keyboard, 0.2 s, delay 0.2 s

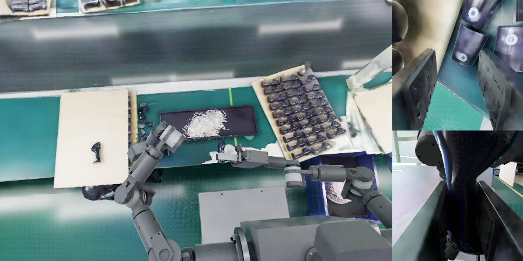R 95 945 161, -98 -19 6, -19 98 1, 17. L -236 1112 184, -38 90 -20, 81 43 41, 29. Camera 1139, 0 96 27, 100 0 0

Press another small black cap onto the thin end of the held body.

R> x17 L> d4 f2 w1 x1
